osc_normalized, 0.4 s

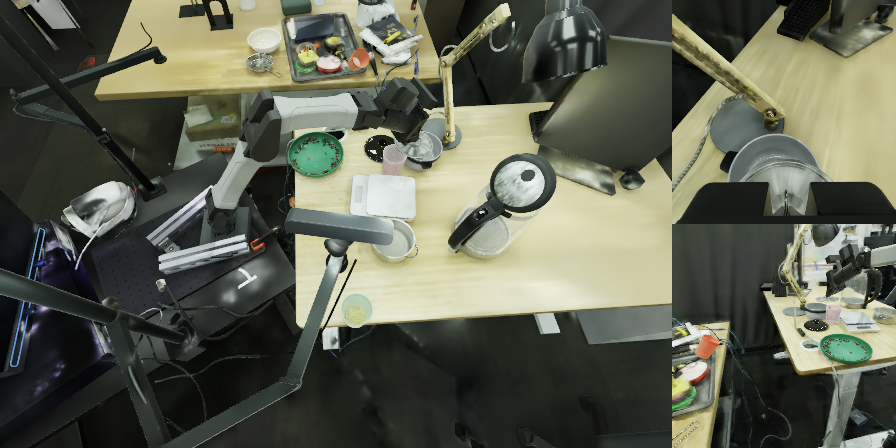R 588 178 127, 78 27 -56, 33 -94 1, 2. Camera 318 -453 831, 3 46 -89, 100 -6 0

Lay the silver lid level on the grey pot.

[0.047, 0.047, -0.047, -0.002, 0.004, -0.002, 1.00]
